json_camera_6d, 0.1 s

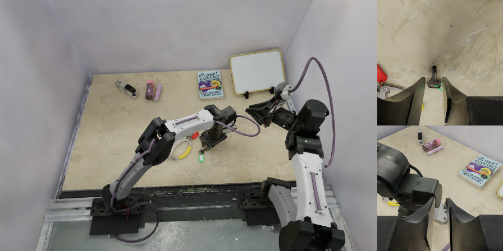R 225 -63 718, -73 -53 43, 68 -63 39, 16. L 87 100 936, 8 47 88, 59 69 -42, 24. Camera 879, -1 -52 -86
{"right": {"position": [0.225, -0.063, 0.718], "rotation": [-0.064, -0.575, -0.816, 0.675, -0.627, 0.389], "gripper": 0.016}, "left": {"position": [0.087, 0.100, 0.936], "rotation": [0.802, -0.553, 0.225, 0.592, 0.690, -0.416], "gripper": 0.024}}

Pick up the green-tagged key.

{"right": {"position": [0.225, -0.062, 0.718], "rotation": [-0.064, -0.575, -0.816, 0.675, -0.627, 0.388], "gripper": 0.016}, "left": {"position": [0.086, 0.102, 0.941], "rotation": [0.810, -0.543, 0.221, 0.582, 0.697, -0.420], "gripper": 0.024}}
